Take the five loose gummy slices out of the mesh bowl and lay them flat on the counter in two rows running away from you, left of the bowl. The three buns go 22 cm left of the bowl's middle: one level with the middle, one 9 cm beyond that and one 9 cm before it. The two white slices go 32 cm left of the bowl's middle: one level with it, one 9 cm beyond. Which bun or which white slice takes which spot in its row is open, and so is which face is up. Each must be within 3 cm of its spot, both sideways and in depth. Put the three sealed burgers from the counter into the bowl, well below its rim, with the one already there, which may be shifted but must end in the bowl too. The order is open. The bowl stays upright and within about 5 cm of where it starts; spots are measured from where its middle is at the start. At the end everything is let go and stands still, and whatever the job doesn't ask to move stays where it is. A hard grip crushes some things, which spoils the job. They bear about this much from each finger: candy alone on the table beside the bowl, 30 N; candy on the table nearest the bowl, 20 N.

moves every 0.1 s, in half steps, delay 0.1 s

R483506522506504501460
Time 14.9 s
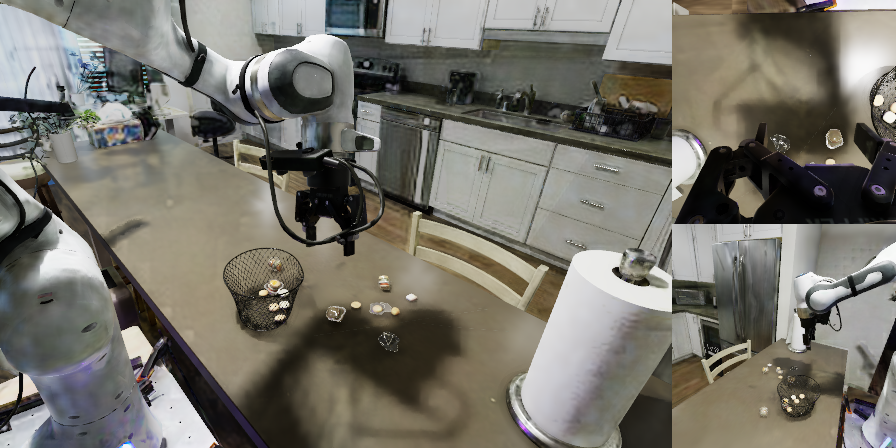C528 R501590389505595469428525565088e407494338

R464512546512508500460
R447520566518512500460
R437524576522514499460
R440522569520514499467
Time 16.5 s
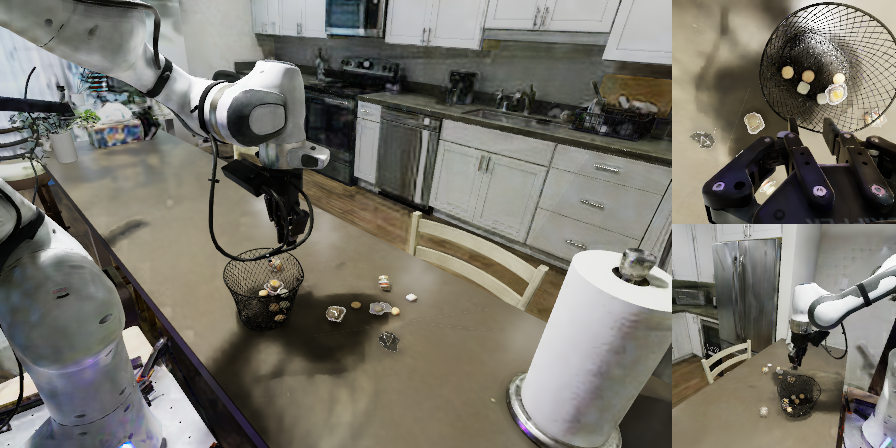C528 R478604419502600497440504580031e404494336

R480504517508506499500
R480504515508506499500
R480504515508506499500
R482502512506506499500
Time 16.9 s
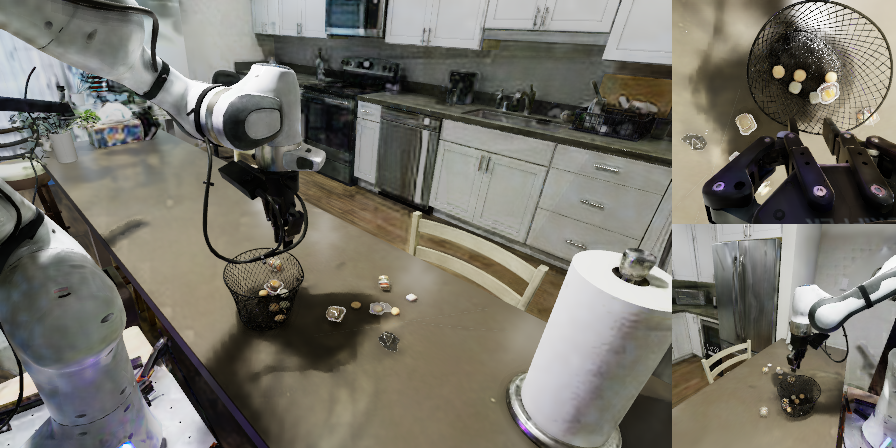C528 R476605422502600499441502580031e404494336

R487500508506506499500
R489496505504504499500
R492496503
R492494503
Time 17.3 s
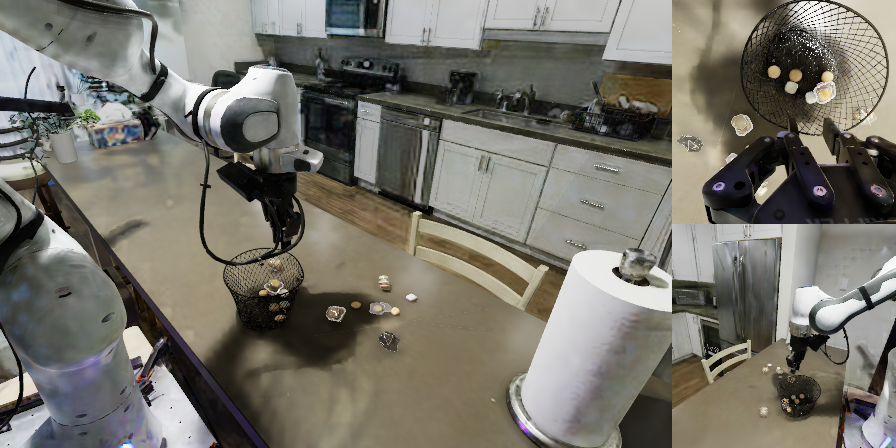C528 R475606423502600500441501581031e404494336

R492494503
R492496501
R494496499
hold
hold
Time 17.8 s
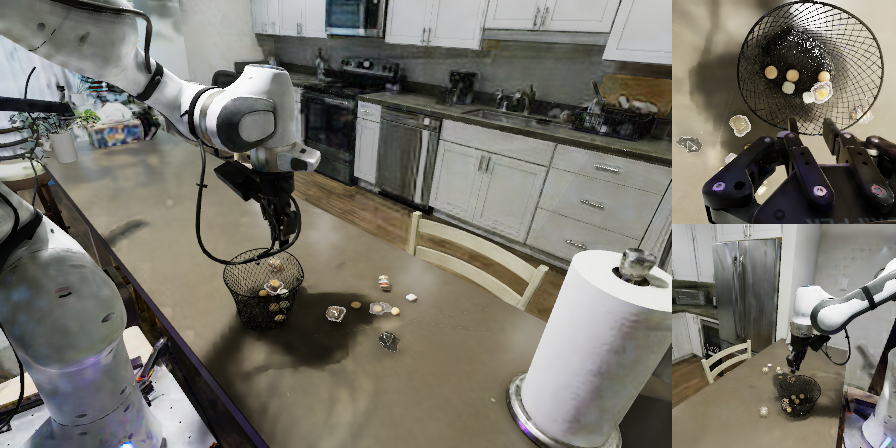C528 R474605423503600501442500582031e402495335

hold
hold
hold
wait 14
R502518500502514498500
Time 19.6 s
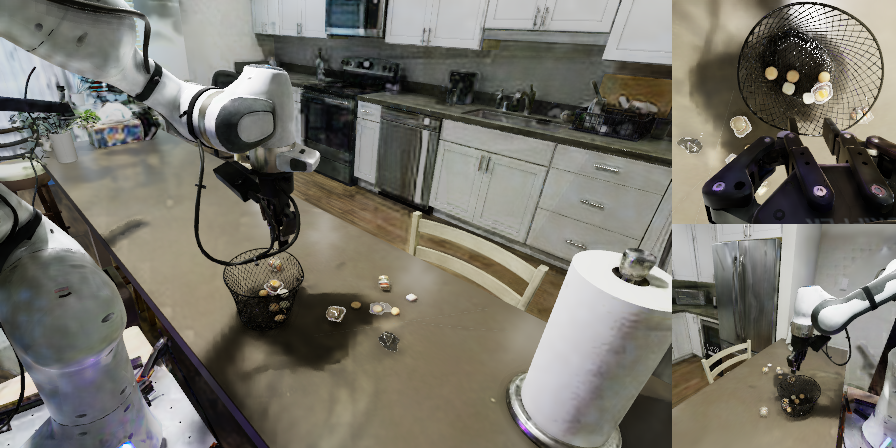C528 R473605423503600502442500582031e402495335

R502536498503528496500
R501554494503538496500
R497564490501542496500
R495568489501544496500
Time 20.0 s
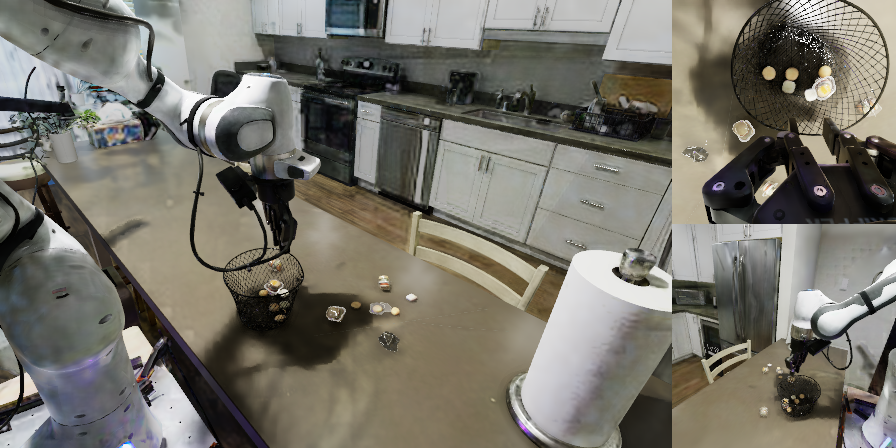C528 R474609423505600503454500589031e403494337

R495566489501546494500
R498566488501546494500
R498564488501546494500
R500568486501540494500
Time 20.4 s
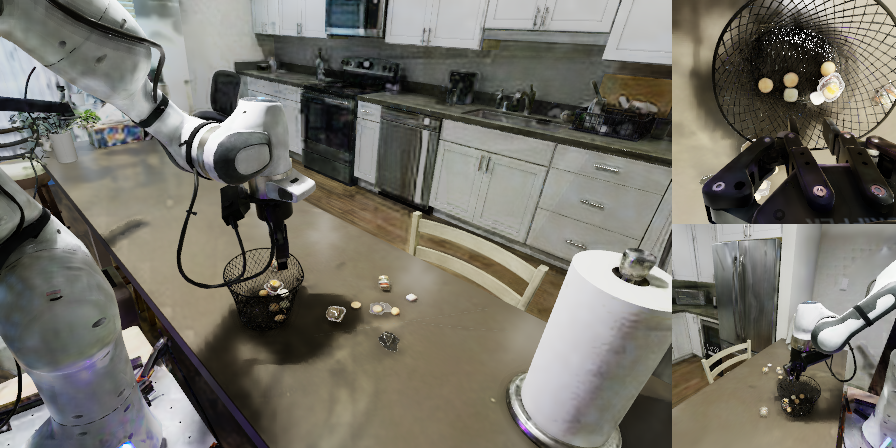C528 R474619422507600502476500597031e405494341

R502566484499534494500
R502556484497524494500
R502550486497514496500
R502542488499506496500
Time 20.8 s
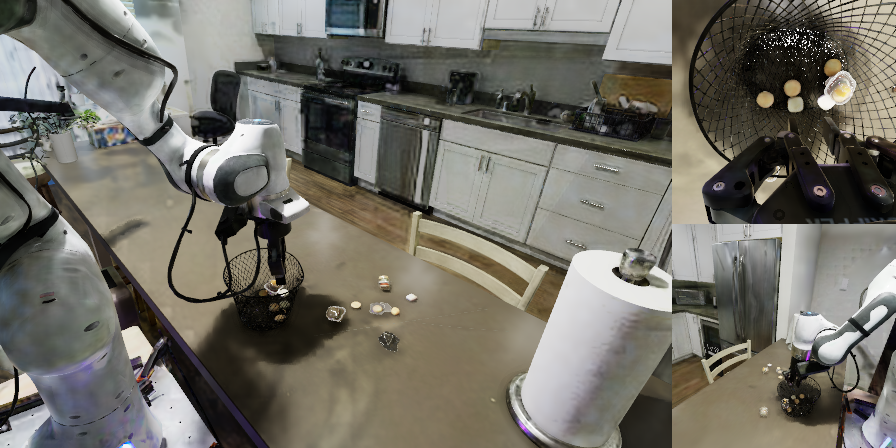C528 R474628421509600502493499600031e408494346

R503536490
R502532488
R501526490
R499524490
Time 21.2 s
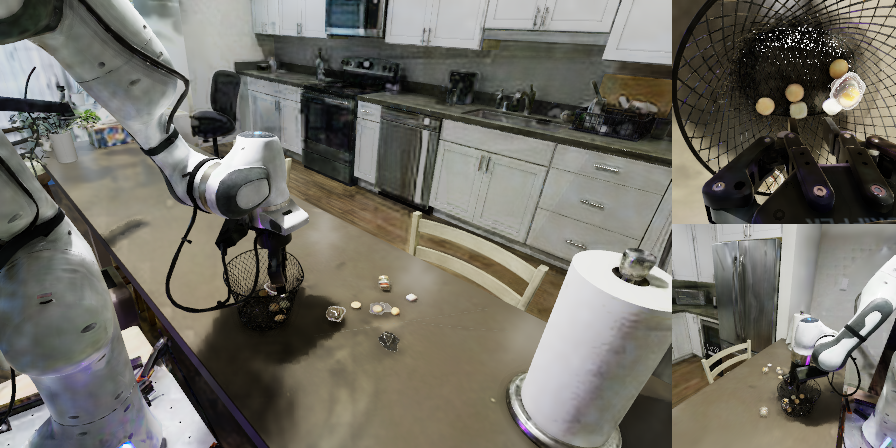C528 R474633421509600502495499600031e412494350

R499522490
R499522490
R499520490
R499514490
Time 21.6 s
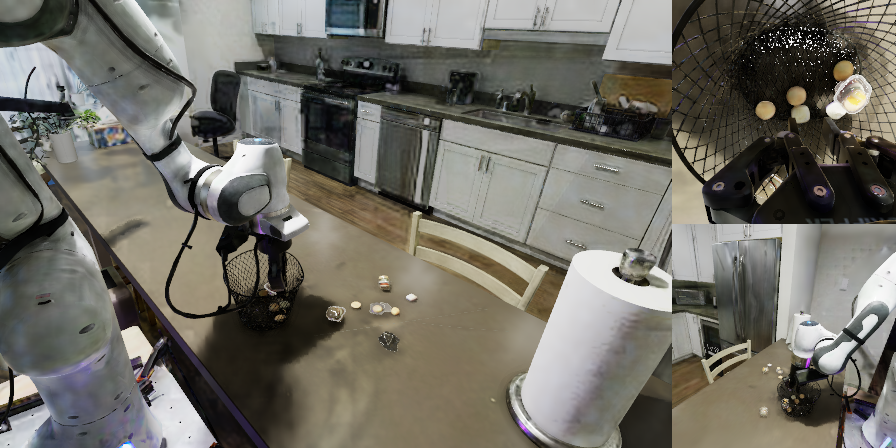C528 R474636421509600502495499600031e414494351

R499508492
R499504492
R499502492
R501502492
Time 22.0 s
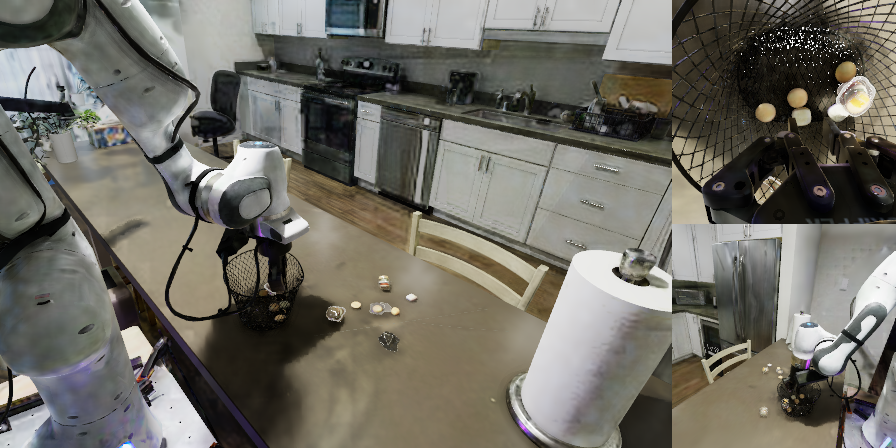C528 R474638420509600502495499600031e415494352

R499500492
R499500494
R499498496
hold
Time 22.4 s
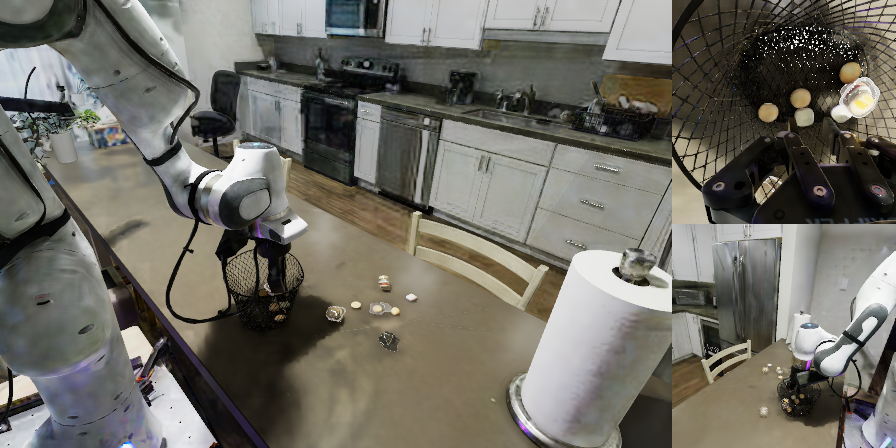C528 R474638420510599501495500600031e415494352

hold
hold
hold
hold
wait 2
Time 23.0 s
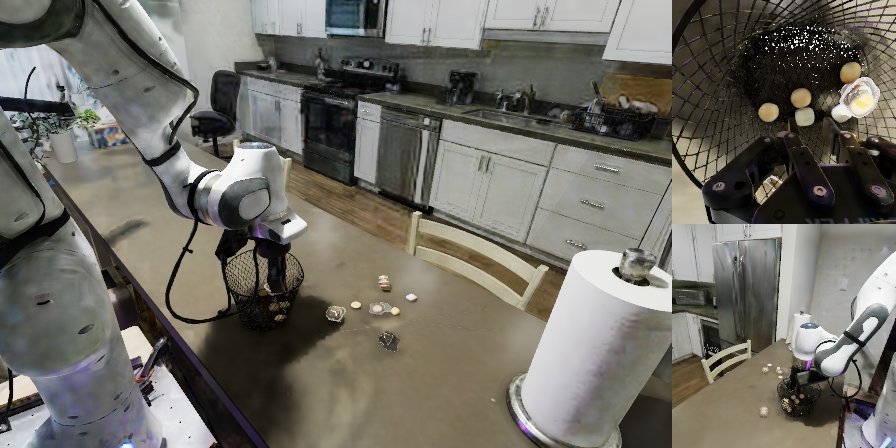C528 R474638420511599501495500600031e415494352

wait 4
R502508500498500502500
R504512501497500504500
R504518503
R506524503499500506500
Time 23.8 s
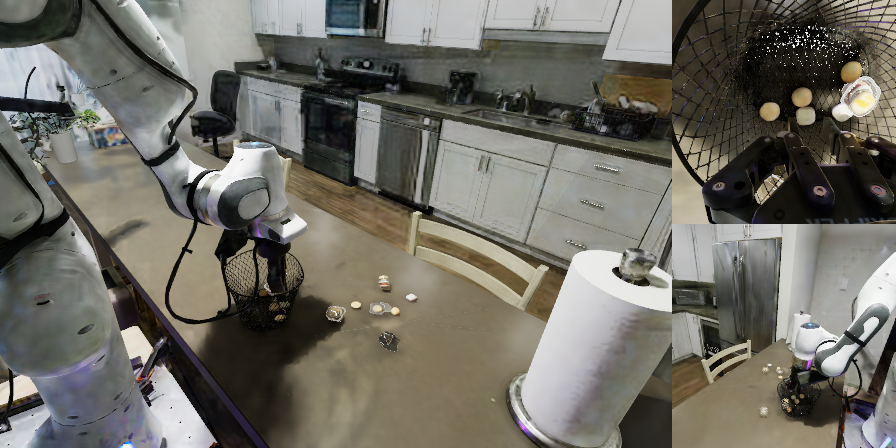C528 R474638419511599501495500600031e415494352

R507528505499500508500
R509528507499500508500
R511528511499500506500
R510528513
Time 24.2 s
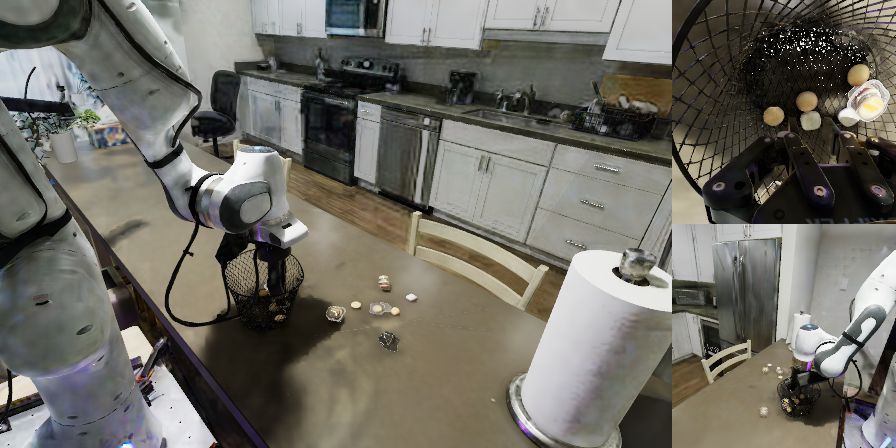C528 R474640418509600500495501600031e416494353

R510528513
R509530511
R509530511
R509524511
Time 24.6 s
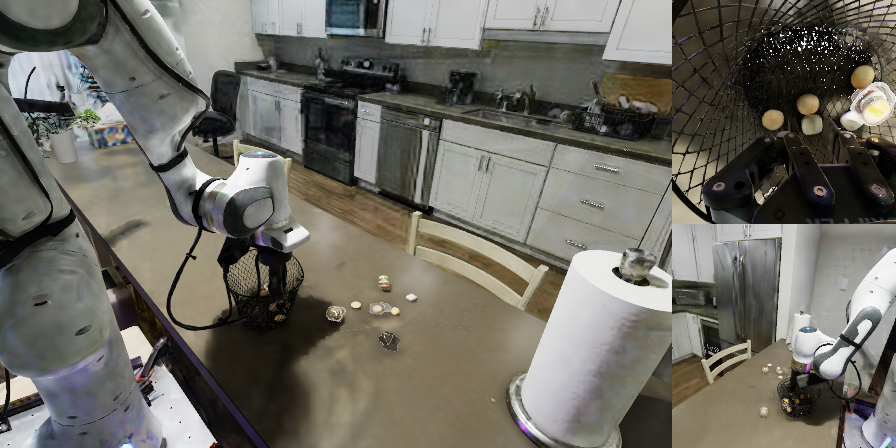C528 R474643418508600499495501600031e419494355

R508522513
R508520513
R508518513
R509518511
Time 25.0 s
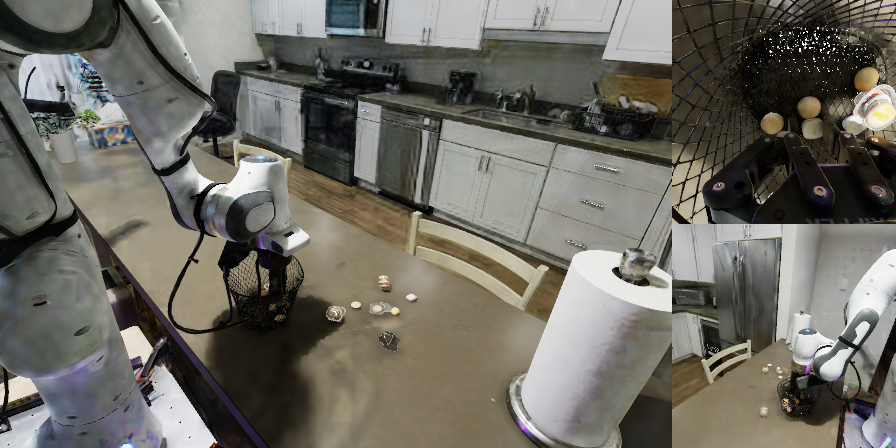C528 R474644418508600499495501600031e421495357

R509518511
R509518511
R509518511
R509516511
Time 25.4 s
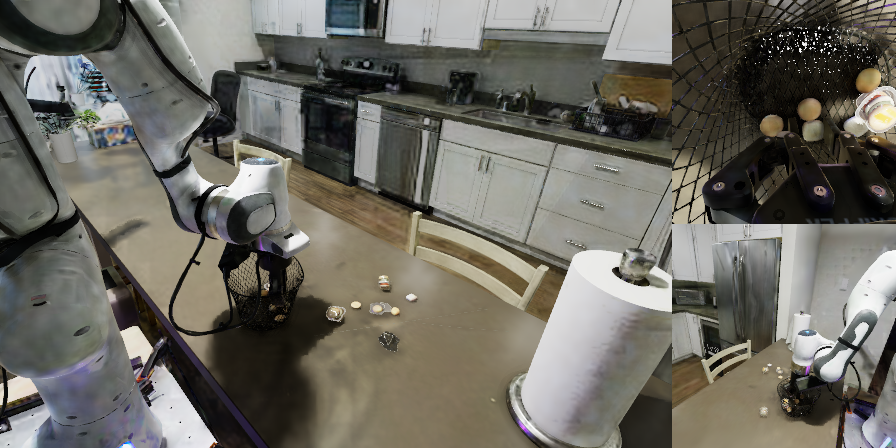C528 R474646418508600499495501600031e422495357

R509516511
R509514511
R509514511
R509514509
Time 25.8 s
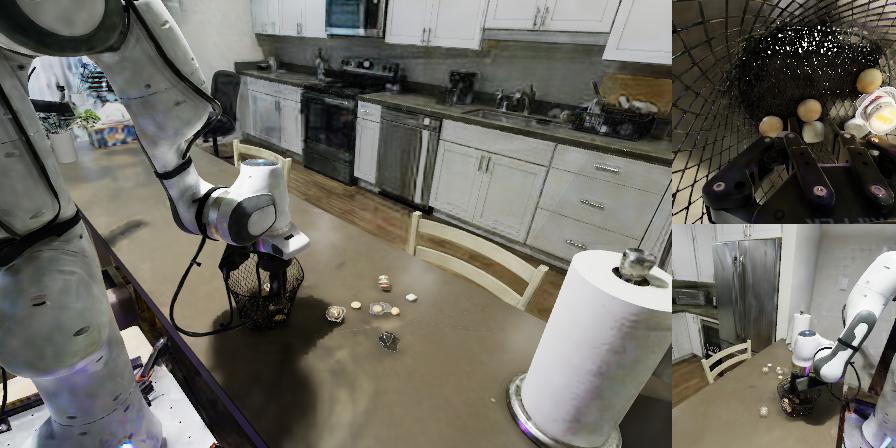C528 R474646419508600499495501600031e423495358

R509514509501500504480
R509514509501500504480
R507514509501500504483
R505516509501500504494
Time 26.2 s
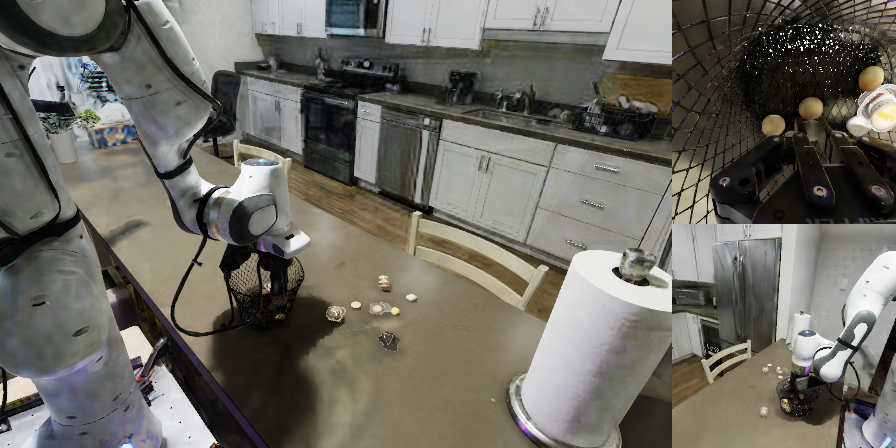C528 R475646419509600500495501600017e423495358

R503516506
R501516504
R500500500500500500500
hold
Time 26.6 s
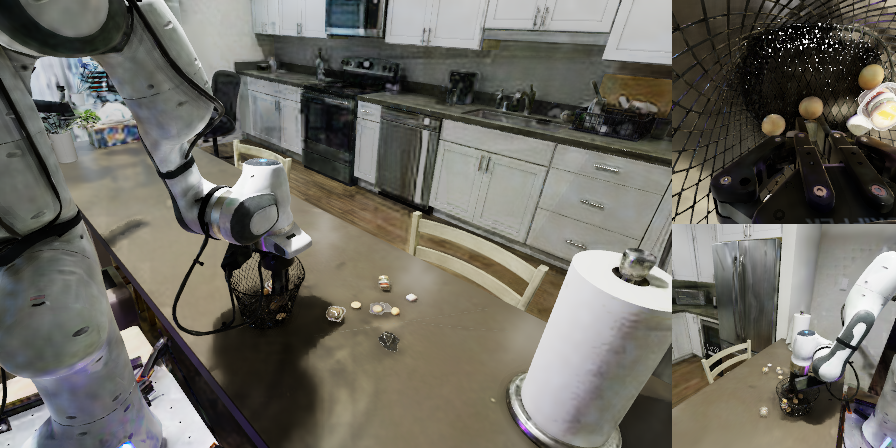C528 R475646419508600500495500600015e422495357

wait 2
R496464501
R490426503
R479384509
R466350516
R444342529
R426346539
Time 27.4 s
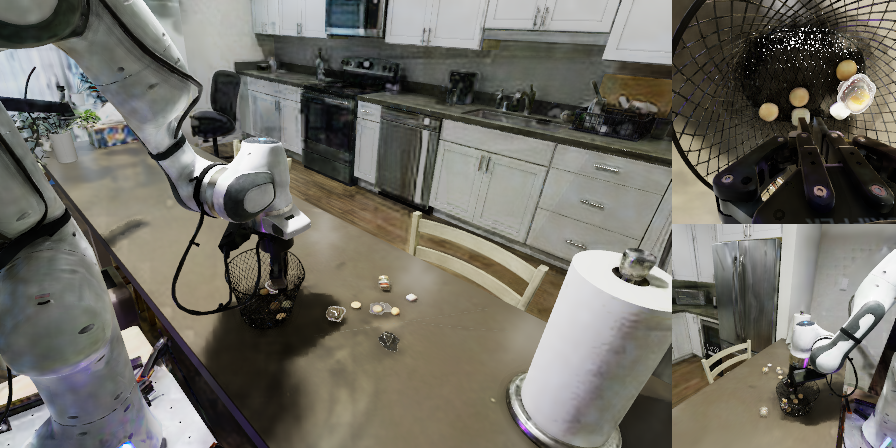C528 R474634422509600499497501600011e414494351

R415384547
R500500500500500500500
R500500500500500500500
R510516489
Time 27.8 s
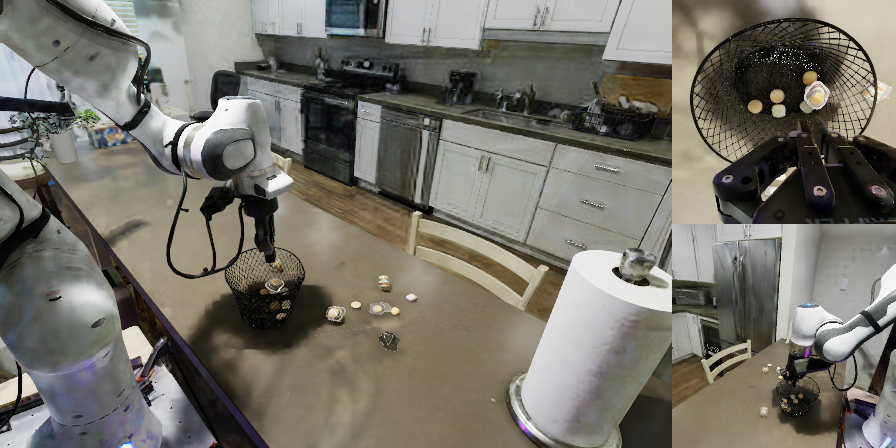C528 R468619427511599501495500600011e402494342

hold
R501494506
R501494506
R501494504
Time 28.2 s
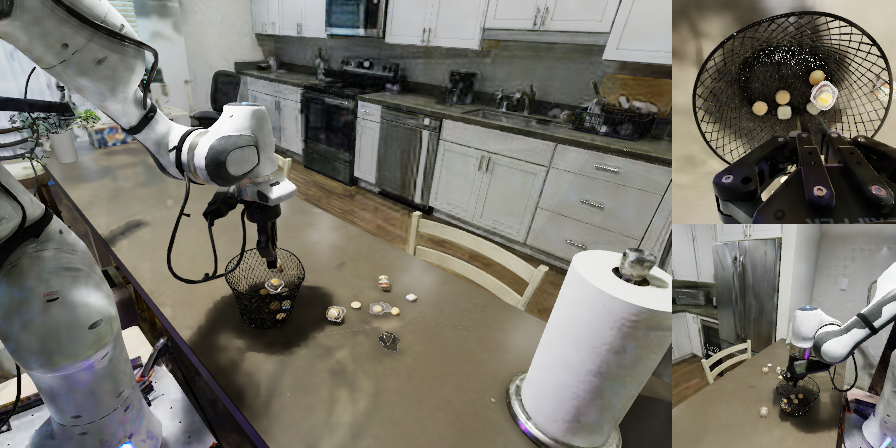C528 R469621426510599500497501600011e403494343

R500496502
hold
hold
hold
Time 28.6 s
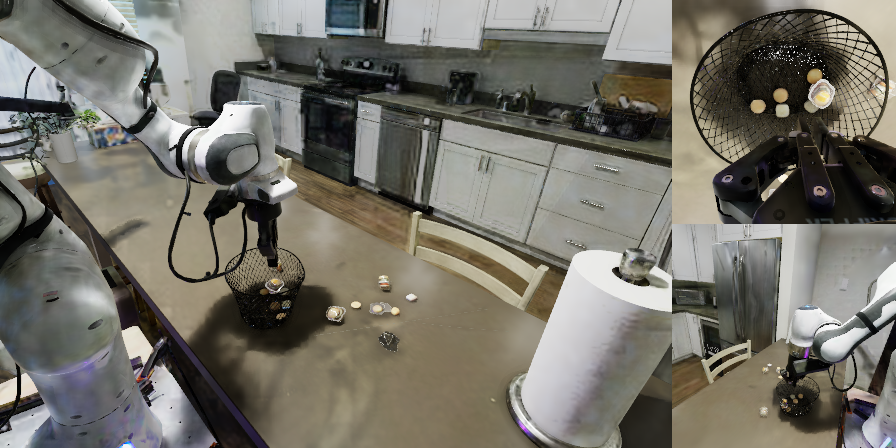C528 R469621427510599500496500600011e403494343

hold
R508526489500502500500
R516546482500506500500
R521562479500508500500
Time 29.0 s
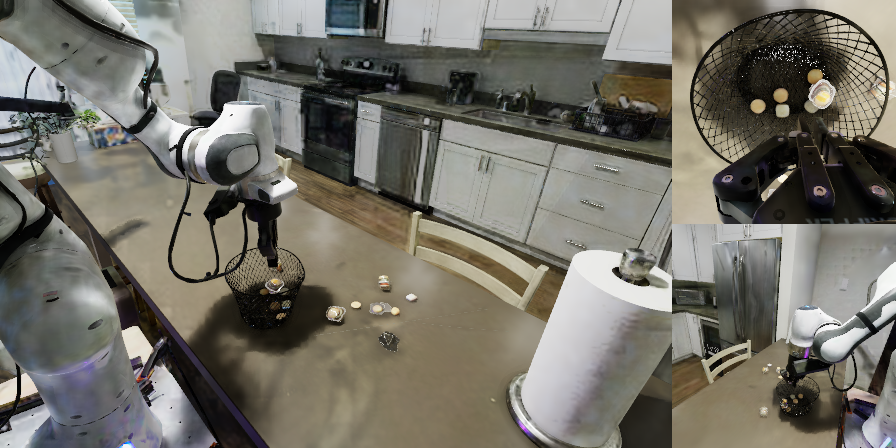C528 R469621426510599500495500600011e404494344

R525566477500508500520
R523562479500508500520
R518552484500508500517
R516542486500506498507
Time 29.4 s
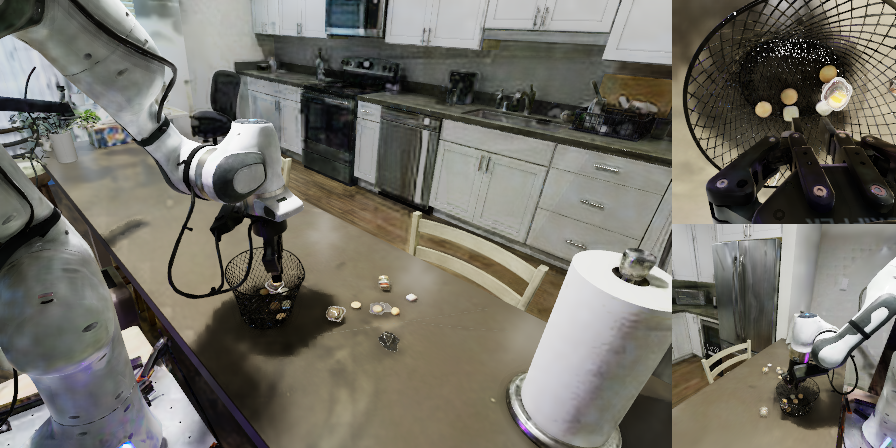C528 R472629423509600500498500600028e408494348

R513534490500506498500
R511530489500506498500
R510528489500508498500
R510528489501508496500
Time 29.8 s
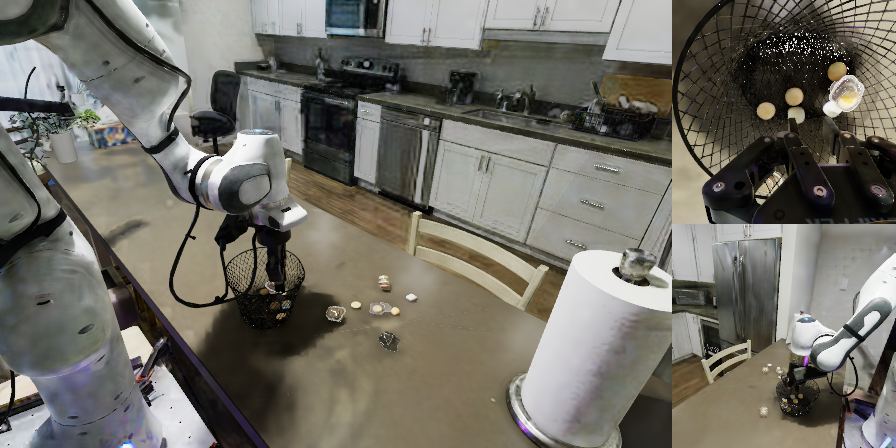C528 R474633422509600500498500600031e412494351

R510528489501508496500
R507524491501508496500
R503518492502508498500
R501512494502506498500
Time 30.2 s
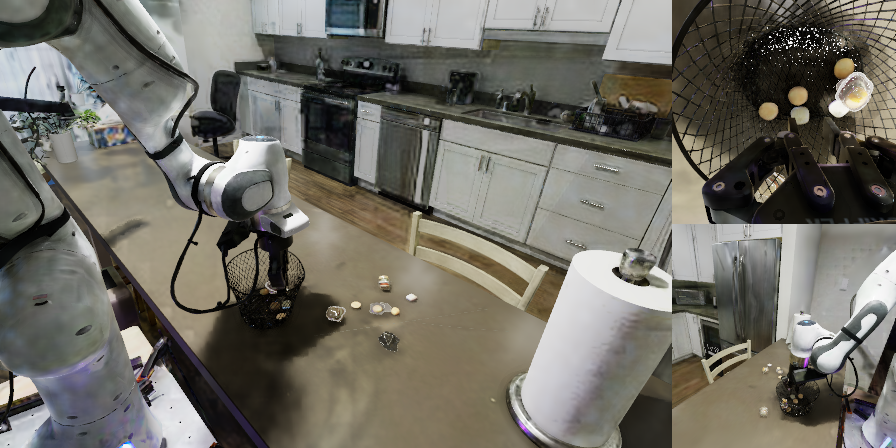C528 R475636421509600500499501600031e414494352

R501508496502506498500
R501508496500506498500
R501508496500506498500
R501506496
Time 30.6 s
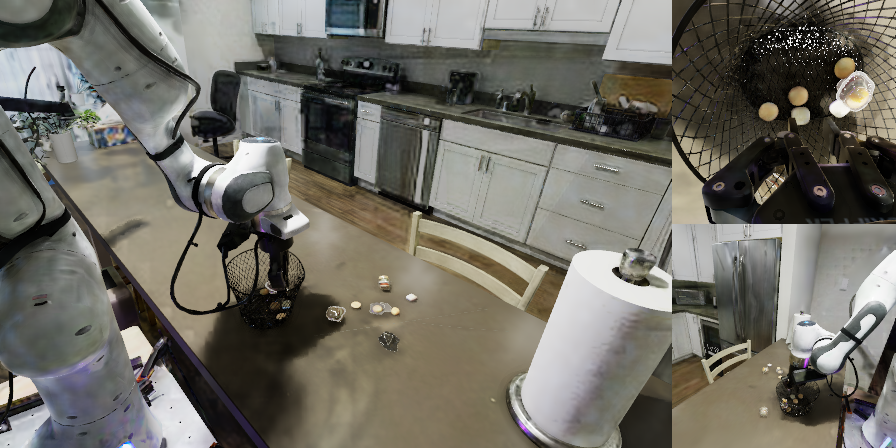C528 R475636421509600500500500600031e415494353

R501506496
hold
hold
hold
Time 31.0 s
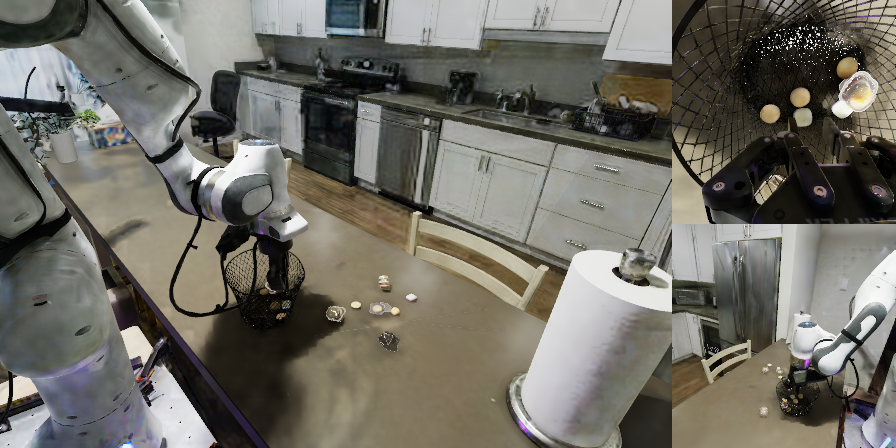C528 R475637421510600500502500600031e415494353

hold
hold
R502504502500496498500
R504510503501492496500
R504514501501490496500
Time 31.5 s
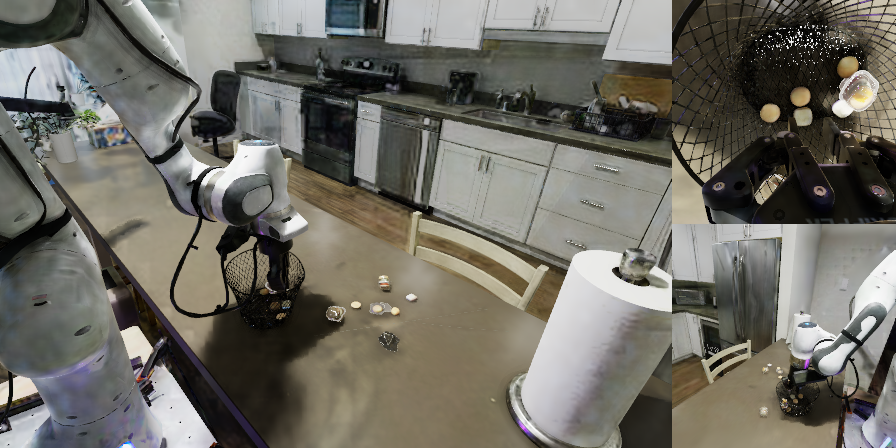C528 R475637421511599500501500600031e415494353

R504520501501490496500
R504520501501490496500
R504520501500490498500
R500520502500494498500
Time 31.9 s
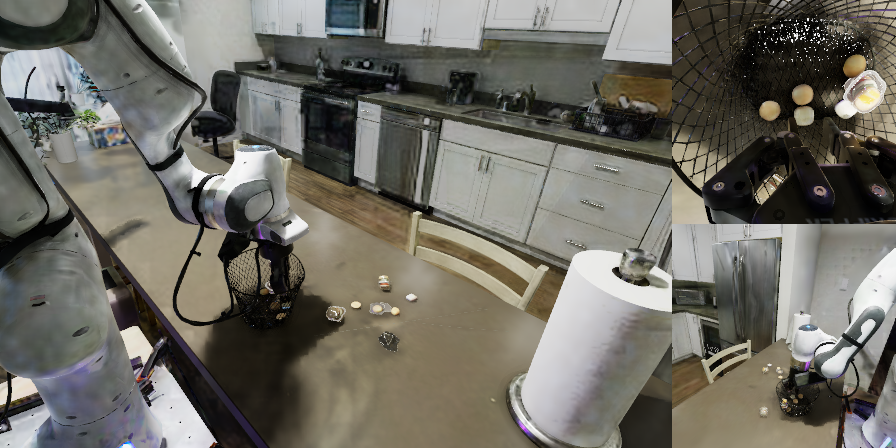C528 R476640421513599501496500600031e417494354

R500520502
R497518504
R496520503
R496520503
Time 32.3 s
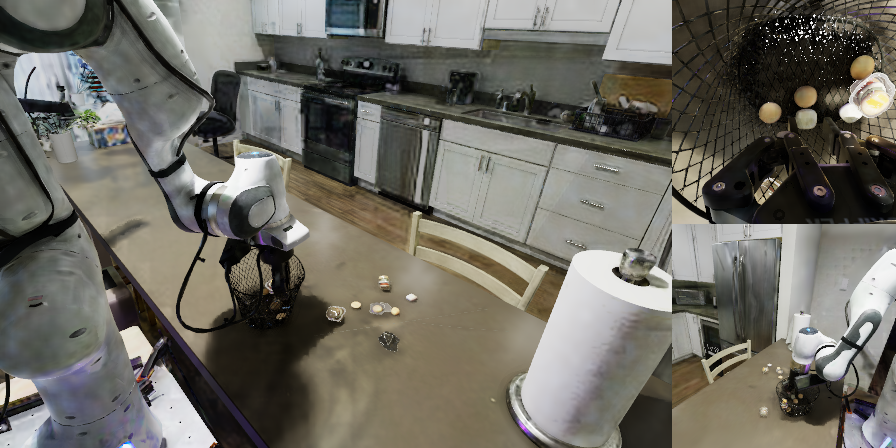C528 R477642421514599501494500600031e420495356

R497516504
R497514504
R497508504
R497506504
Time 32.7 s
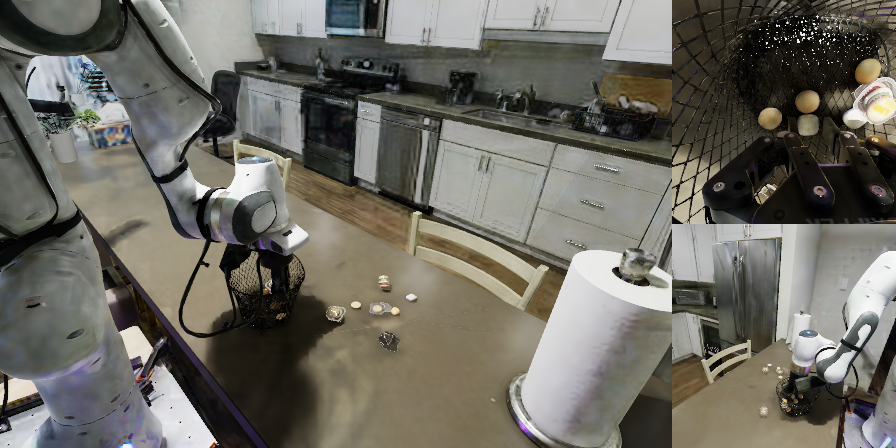C528 R477645420514599501494500600031e422495357

R499502506
R499500506
R499500504
R499500504
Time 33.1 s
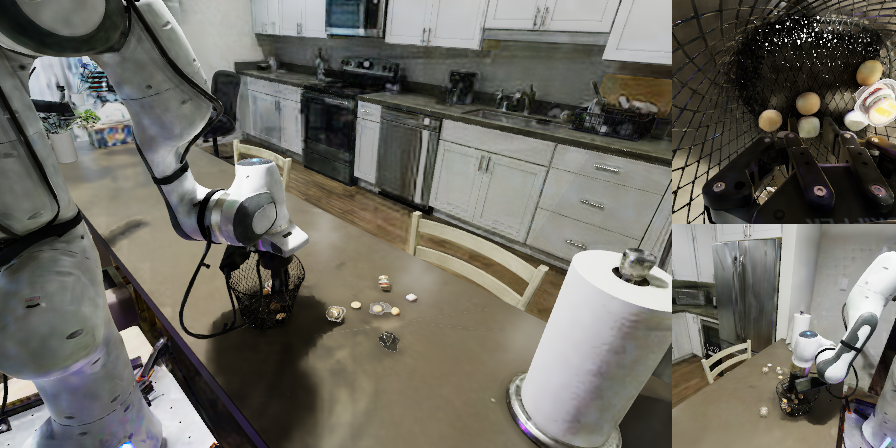C528 R476645420514599501494500600031e423495358

R499500504
hold
R501500504500498500480
R502500502500500500480
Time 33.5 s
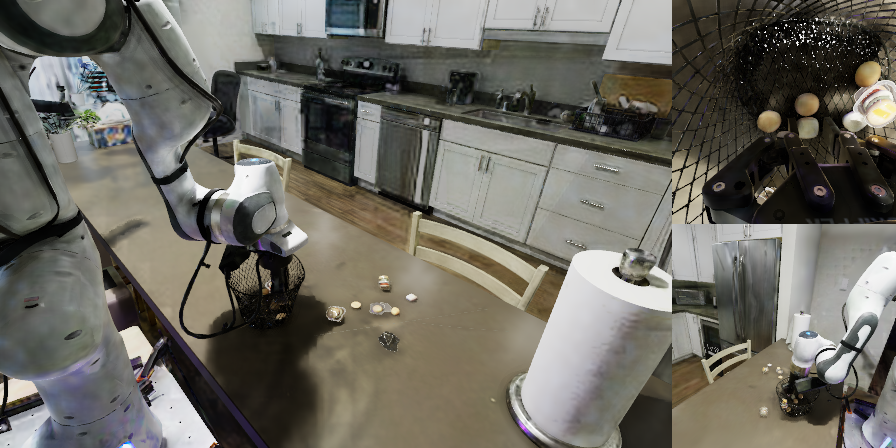C528 R476645421514599501494500600030e423495358

R502500502500500500483
R502500500500500500494
hold
hold
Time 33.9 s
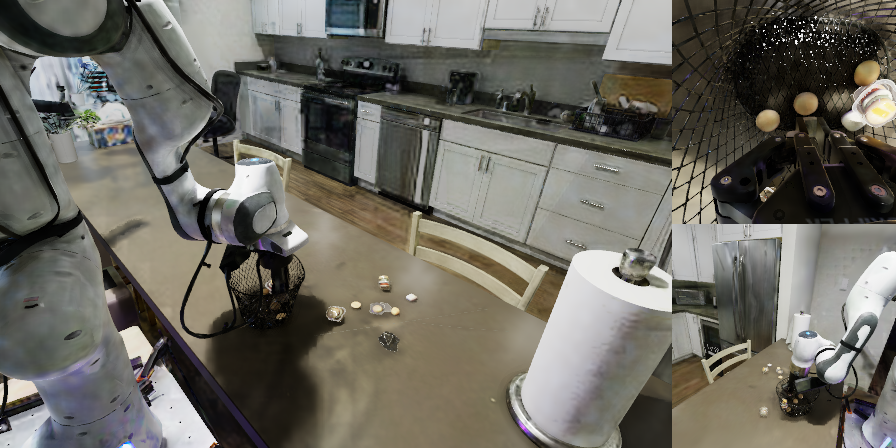C528 R476645421514599501494500600015e423495358

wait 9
R492464503
R483428504
R466390514
R447362521
R423356534
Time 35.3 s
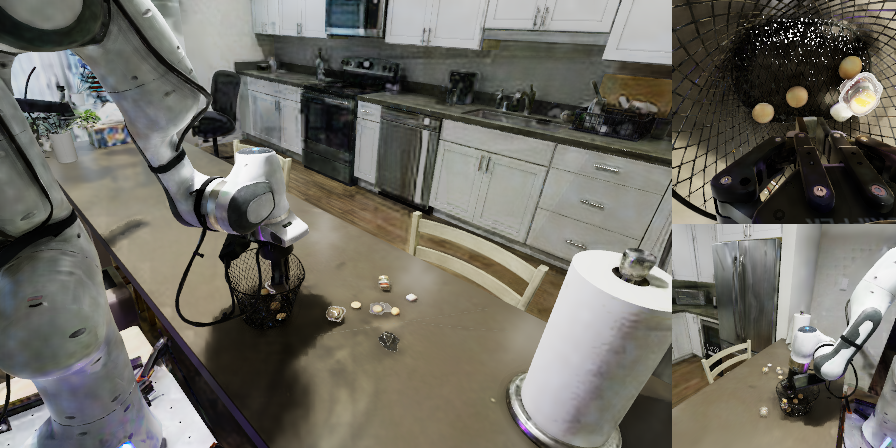C528 R476638423513599501496499600015e417494354

R407364544
R403396548
R405424548
R409446546
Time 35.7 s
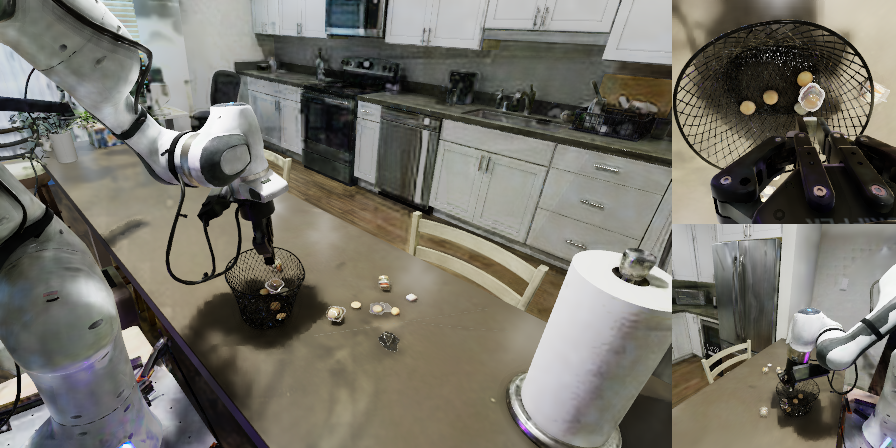C528 R465620431516599502493499600015e402494344

R433470532497502508490
R433480535497502508490
R430484543499502508490
R416486555499502508490
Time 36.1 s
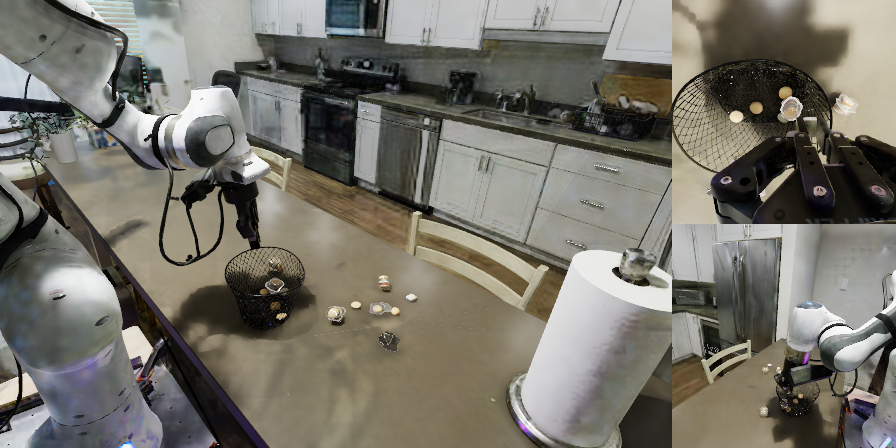C528 R457615437517599502493500600015e399495342

R428490543499502508490
R425498547497502508490
R425504551497504510490
R415508559497504510490
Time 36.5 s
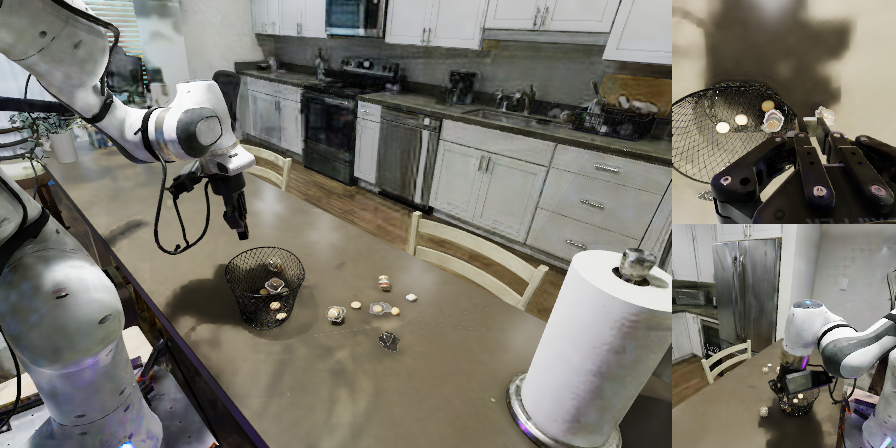C528 R448613445518598503493499600015e399495344

R431506545497502510490
R431512547495502507490
R433516550495502505490
R424522557495502505490
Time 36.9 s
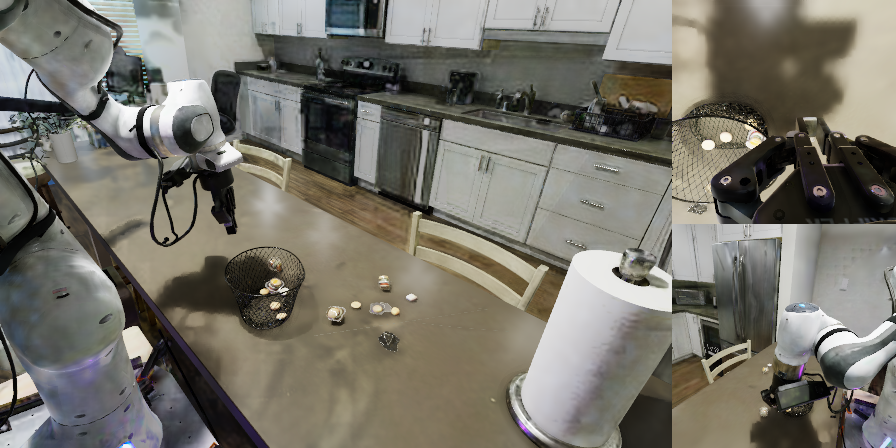C528 R439614453516599503493498600015e402494348

R440518542495500505490
R442524545495500505490
R441530551
R432536558
